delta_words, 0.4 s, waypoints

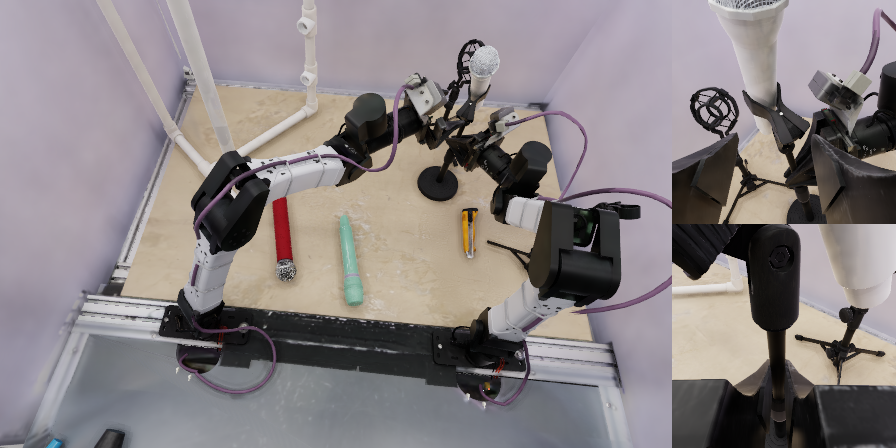R 291 688 584, -57 2 82, 82 1 57, 10. L 240 554 551, 91 -21 37, 41 22 -89, 66. Camera 869, 2 89 46, 100 -2 0

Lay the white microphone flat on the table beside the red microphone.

R left 4 down 3 near 5 tipleft 1 close 10 L left 5 up 24 away 1 tipaway 2 cw 1 tipright 4 open 1
